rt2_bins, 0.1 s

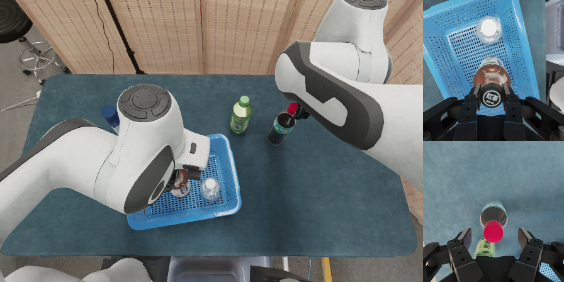R 534 -198 260, 0 0 -100, -100 4 0, 66. L 299 119 253, -3 2 -100, -100 3 3, 28. Camera 148 7 853, 38 4 -92, 11 -99 0

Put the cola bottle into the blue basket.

0 128 128 128 128 128 128 57 127 128 126 128 127 129 254
